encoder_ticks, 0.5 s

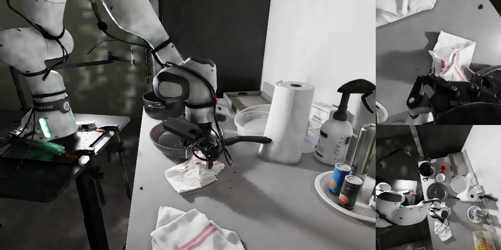R joints -19 36 9 -116 -10 150 -58, 576 -93 52, -3 2 -100, -82 57 3, 88. Camera 671 -777 503, -17 90 -41, 98 18 -1
1834,2461,2145,728,1938,3760,1387,88

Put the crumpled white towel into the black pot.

1852,2493,2125,740,1919,3797,1400,88
